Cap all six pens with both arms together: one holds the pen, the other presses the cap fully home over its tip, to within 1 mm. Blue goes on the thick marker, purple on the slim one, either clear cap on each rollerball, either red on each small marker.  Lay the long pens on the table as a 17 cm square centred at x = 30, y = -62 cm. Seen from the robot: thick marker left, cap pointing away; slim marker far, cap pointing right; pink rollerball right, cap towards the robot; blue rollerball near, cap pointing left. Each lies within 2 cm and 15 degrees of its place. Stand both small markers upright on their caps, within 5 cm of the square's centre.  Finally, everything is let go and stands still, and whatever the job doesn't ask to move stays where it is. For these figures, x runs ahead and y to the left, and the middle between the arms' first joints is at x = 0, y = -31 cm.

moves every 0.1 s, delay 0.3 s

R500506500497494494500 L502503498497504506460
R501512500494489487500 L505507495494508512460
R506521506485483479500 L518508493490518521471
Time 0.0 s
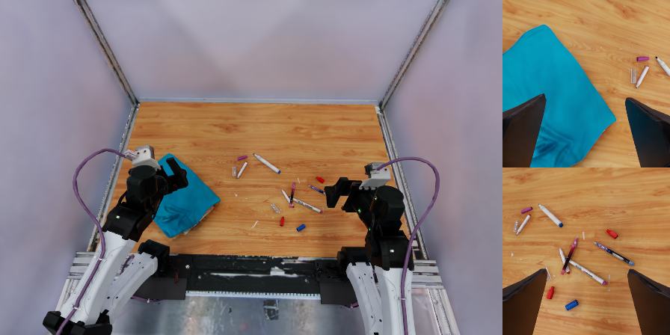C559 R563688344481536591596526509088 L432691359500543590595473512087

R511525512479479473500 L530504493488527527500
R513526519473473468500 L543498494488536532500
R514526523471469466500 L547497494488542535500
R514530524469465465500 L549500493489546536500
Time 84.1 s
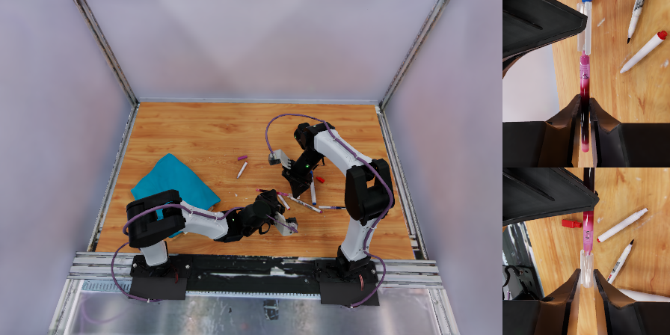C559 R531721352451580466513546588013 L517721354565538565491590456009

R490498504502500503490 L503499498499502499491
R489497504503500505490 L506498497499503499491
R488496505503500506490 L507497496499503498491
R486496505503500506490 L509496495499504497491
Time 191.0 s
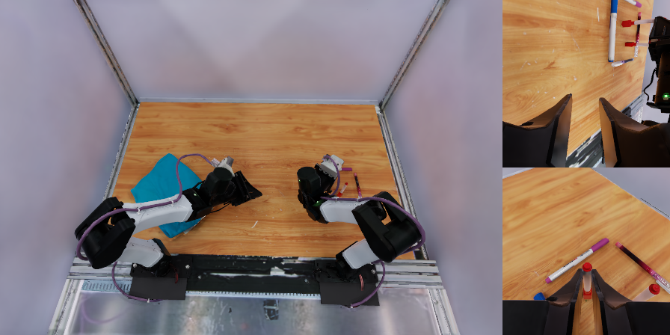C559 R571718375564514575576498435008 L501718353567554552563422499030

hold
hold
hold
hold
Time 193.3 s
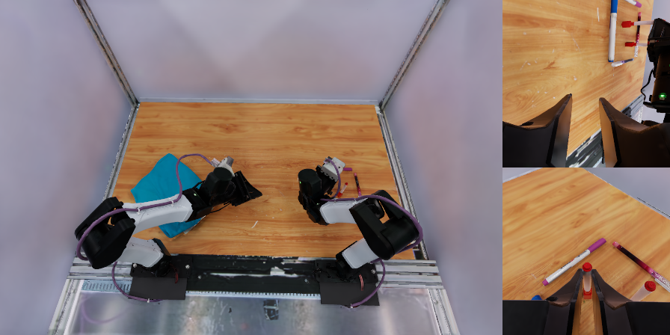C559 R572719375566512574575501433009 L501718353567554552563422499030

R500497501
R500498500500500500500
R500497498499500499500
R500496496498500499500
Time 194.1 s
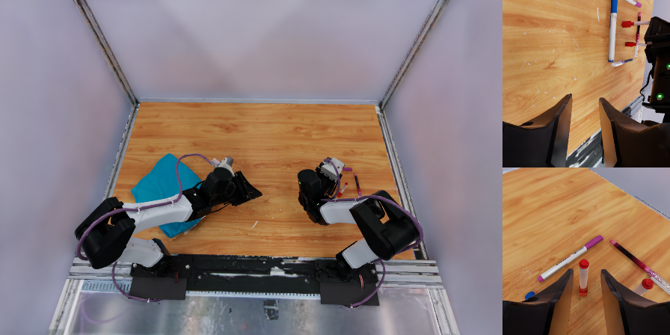C559 R572720374566514574575497434029 L501718353567554552563422499030

R490458495503502501500
R491457496504502502500
R494466495503502501500
R496472496503502500500
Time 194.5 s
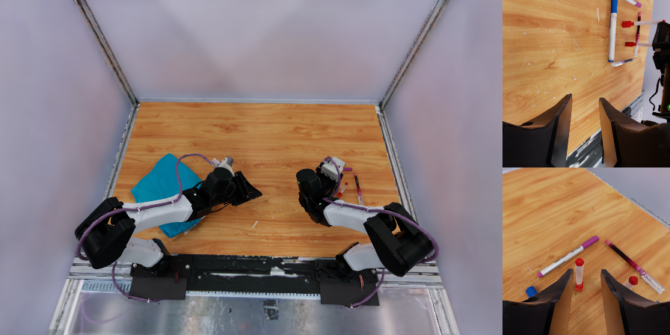C559 R571714371565515575576496435029 L501718353567554552563422499030

R497479498502502500500
R499482499503502500500
R500484500503503500500
R500484500504503501500
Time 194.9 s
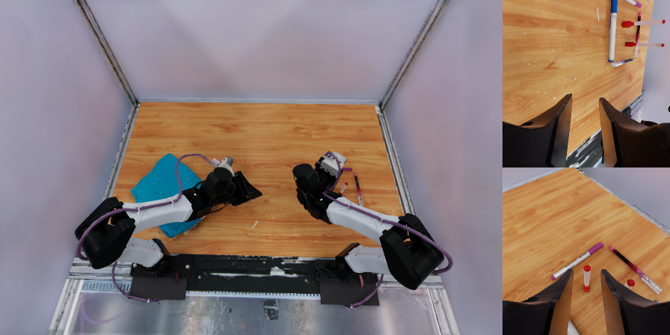C559 R568706370564515575576498436029 L501718353567554552563422499030

R500485501504502501500
R499485501504502501500
R499484502504502501500
R499485502504502501500
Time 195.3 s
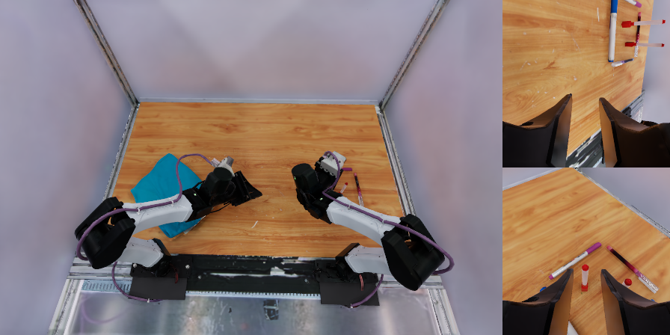C559 R568706370564515575576497435029 L501718353567554552563422499030

R499486501504502501500
R500491500503501501500
R500496500
hold
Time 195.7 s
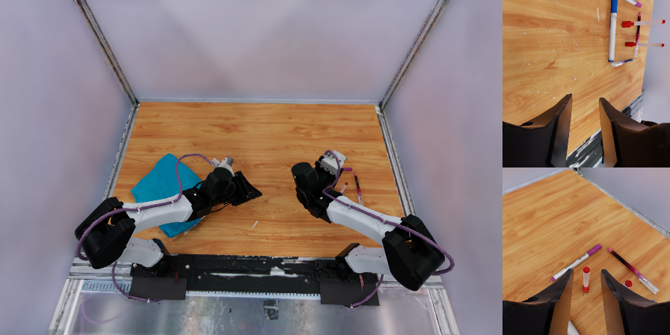C559 R568704370565514575576498435029 L501718353567554552563422499030

hold
hold
hold
hold
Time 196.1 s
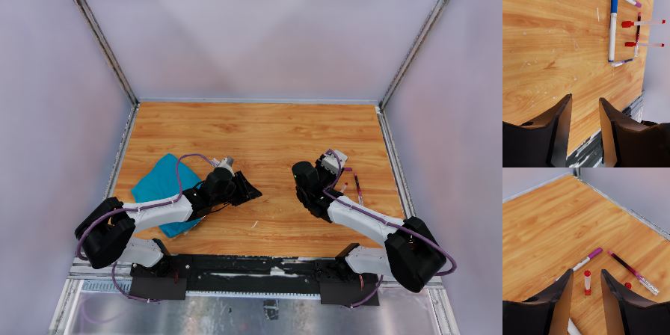C559 R568701370566513574575501434029 L501718353567554552563422499030

hold
hold
hold
hold
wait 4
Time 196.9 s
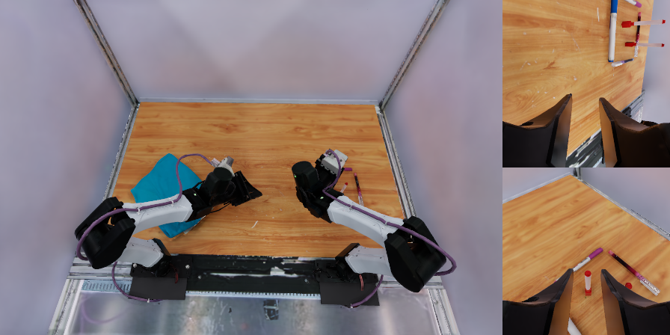C559 R568701370566512574575501434029 L501718353567554552563422499030

done
